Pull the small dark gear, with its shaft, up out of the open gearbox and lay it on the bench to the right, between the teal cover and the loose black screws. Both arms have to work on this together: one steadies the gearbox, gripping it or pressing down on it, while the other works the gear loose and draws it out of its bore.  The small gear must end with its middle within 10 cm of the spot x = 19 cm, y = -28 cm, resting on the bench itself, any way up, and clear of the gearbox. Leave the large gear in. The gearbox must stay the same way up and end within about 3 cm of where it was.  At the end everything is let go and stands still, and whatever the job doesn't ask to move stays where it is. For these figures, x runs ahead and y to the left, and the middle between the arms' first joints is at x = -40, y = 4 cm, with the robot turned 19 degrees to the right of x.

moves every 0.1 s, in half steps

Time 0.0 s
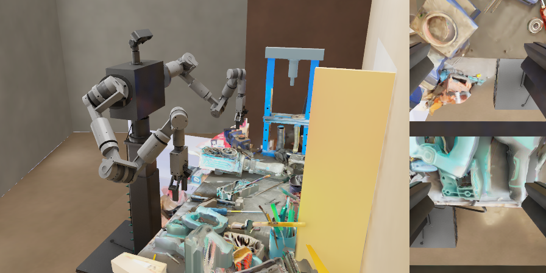C520 R471688576500600500467500406076e423653558 L552689800497600499469498405075e525657840

R504496517500498497500 L500498494
R511488533 L501496490
R518480558501494493500 L500494479e519476511
R526474580501492490500e545490518 L499492470501502498500e524470515
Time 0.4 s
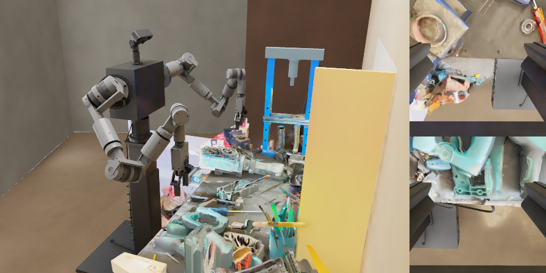C520 R473686585503600500469501405075e428654563 L551688796497600499469498405075e527655838

R531472598502490489500e557486526 L500488463
R532468604500486487500 L498488453500504500500
R532470607500488487500 L497488445e528472477
R532474610500490487500e568486556 L497488439501504498500e531466477
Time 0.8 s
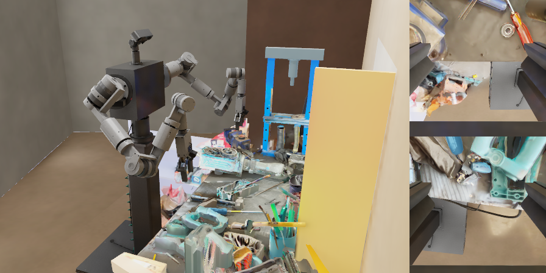C520 R479680607510599501476503403075e442653573 L550686785498600499467498406075e532651833

R531478611500488487500e563480552 L498488438503506497500
R534480611500486487500 L498490438
R534486611502490489500 L497494436500502500500e520474462
R532488613502488489500 L498496435500504500500e520470467
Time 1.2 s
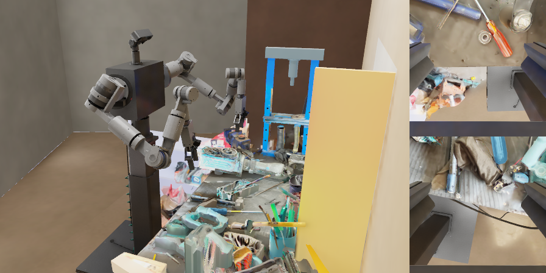C520 R485677631518598502485505401075e454650587 L550684770499600499464499407075e536646822

R529492613500488487500e545480561 L500498436501504498500
R529494613500490487500e541478559 L498498438501504498500
R531496611500488487500 L497502442
R531498611502490489500 L499504446500502497500
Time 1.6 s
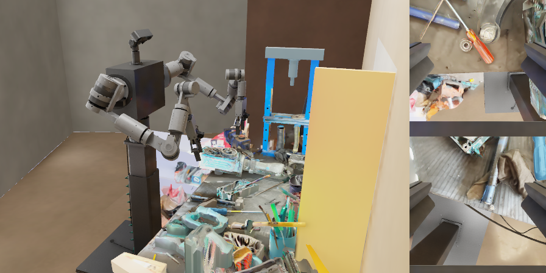C520 R492677654527596504493506400075e462648602 L549683757500600500462500408075e538643813

R531498614502490489500 L498504456e507482477
R529498613500488487500 L499504465e509482484
R529498613500488487500 L500504476
R529498613501490490500e499502589 L500506484
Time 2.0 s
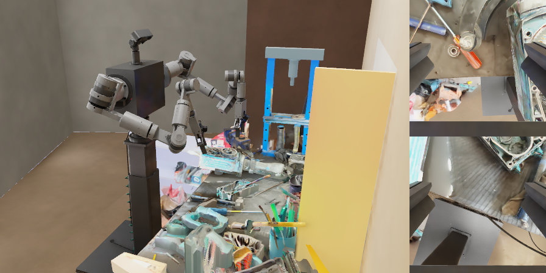C520 R498677678534594506501506400075e465645618 L548684749501600500461500408075e539641808

R529498613501490490500e493506594 L502504494
R528500614502490489500 L503502503
R528500614502492491500 L502504504
R527498613502496494500 L502504504
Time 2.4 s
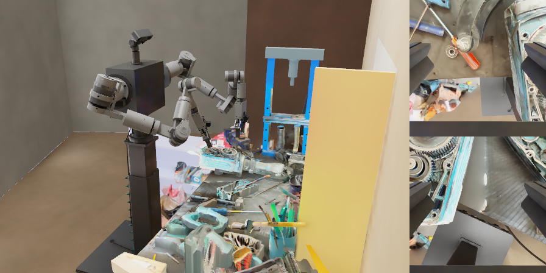C520 R504678702540591509507506400075e464644636 L548684748501600499461500408075e539640807

R524498603e482488591 L502502504
R524498598e477488591
R515498574
R509496550
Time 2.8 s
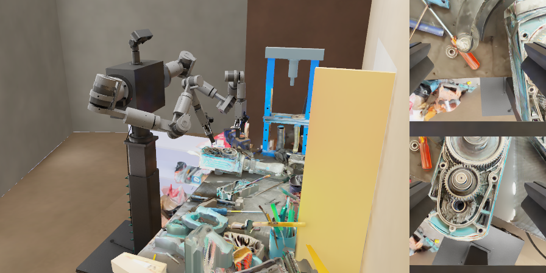C520 R509679720540591509507506400075e461641651 L548684748501600500461500408075e539640807

R506496524
R502496507e494502510
R500496503e493504508
R500498503
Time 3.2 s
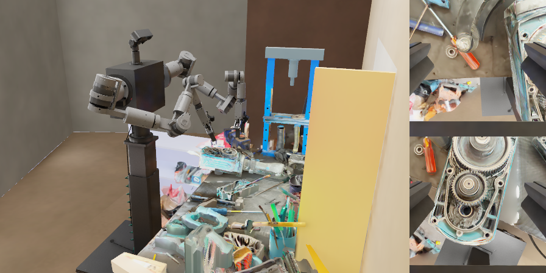C520 R510678721541591509507507400075e461641653 L548684748501600500461500408075e539641807

hold
R503496503
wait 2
R502508504499498502500 L502514507500500500487
R502518507499498504500 L502530513500500500487
R503526508500500506500 L501550520502498501491
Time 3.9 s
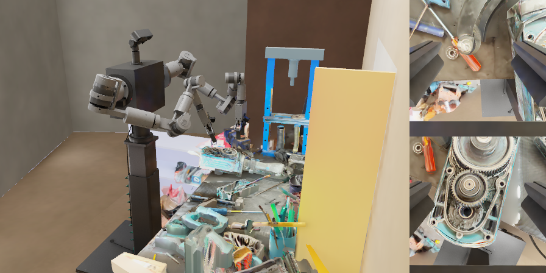C520 R510680722539591509508506401075e460641654 L549688749501600499462500408060e538643810

R506530511500498506500 L500562524502496501500
R506532511499498507500e485512514 L500570521
R506532511499498507500e484510515 L501574517
R505532512 L499568510
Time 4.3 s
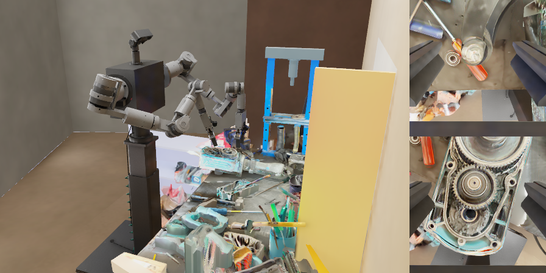C520 R512687725535593509510506401075e458642656 L549702753501600499463500407060e534649817

R506532511500498506500 L499562504
R508532507 L499542502
R509530505 L499526502
R509526505 L500514500500500500460
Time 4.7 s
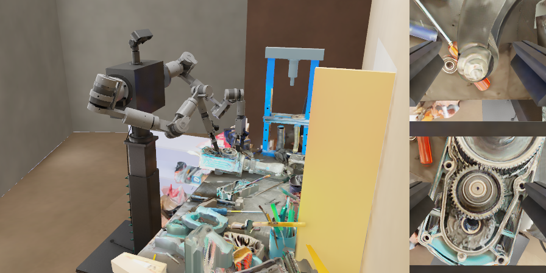C520 R514694726533594510510507401075e457643656 L549710753500600500463500407055e531652819

R509522502 L500504500500500500460
R504512501 L500500500500500500460
L500500500500500500464
L500500500500500500463
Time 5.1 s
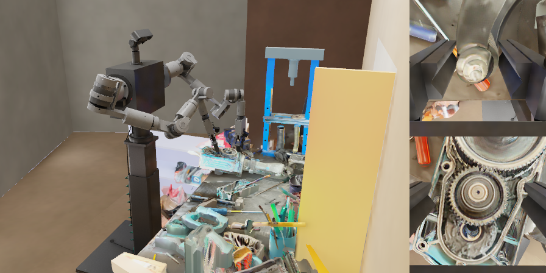C520 R514696726533594510510507401075e457644656 L549711753500600499463500407037e531652819

L500500500500500500463
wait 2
R497506500
R497514500
R502516501
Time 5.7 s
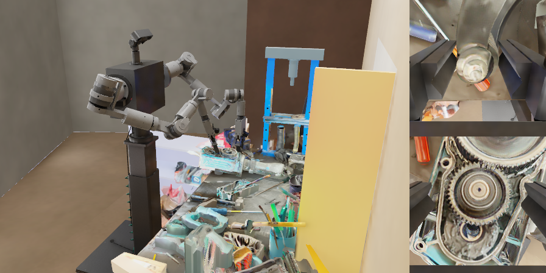C520 R514698727532594510510507401075e457645655 L549711753500600499463500407037e531652819

R506516502
R503512500
R500506500
R500502500500500500460
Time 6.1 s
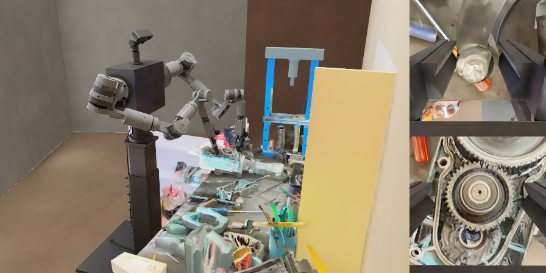C520 R514700727532594510510507401070e456645655 L549711753500600499463500407037e531652819

R500500500500500500460
R500500500500500500460
R500502500500500500460
R500502500498500499460
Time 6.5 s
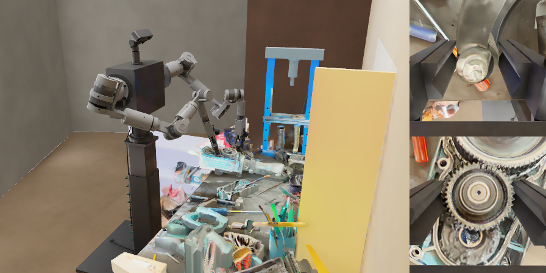C520 R514699727533594510510507401057e456645655 L549711753500600499463500407037e531652819

R502500501500500500460
R503496500
R501492498
R503484500
R501478498
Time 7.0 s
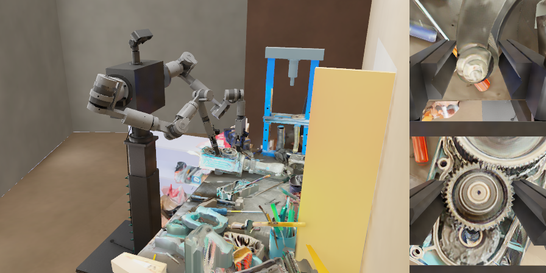C520 R514698727532594510510507401057e457644655 L549711753500600499463500407037e531652819

R501476498
R503476497
R501486498
R500496500
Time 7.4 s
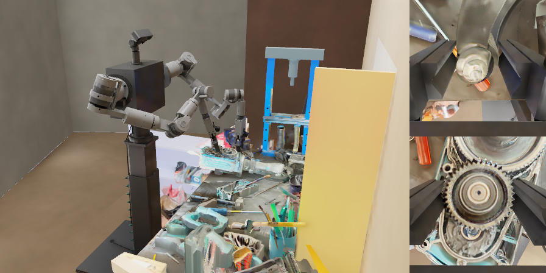C520 R514695726532594510510507401057e458642656 L549711753500600499463500407037e531652819

hold
hold
R503486500
R504472498
R506456478
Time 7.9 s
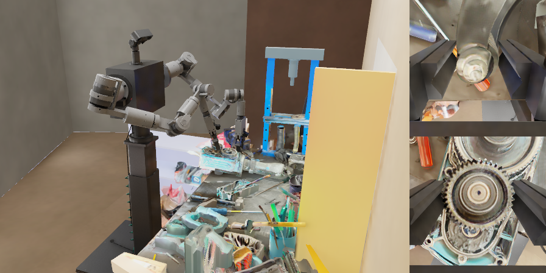C520 R515690725532594510510507401057e459641655 L549711753500600499463500407037e531652819

R506446460498500499490
R506468420498502496490
R503490389498504496490
R518508381497504497490 L502500501500500500538
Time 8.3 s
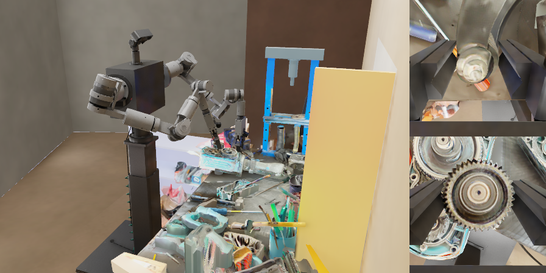C520 R517684707535594508509505401057e462644644 L549711753500600499463500407038e531652819

R536518383497502497490 L500500500500500500538
R550526393497504497490e493532428 L500500500500500500535
R563530396498504496490e490528438 L500500500500500500516
R567532402498504496490 L500486500
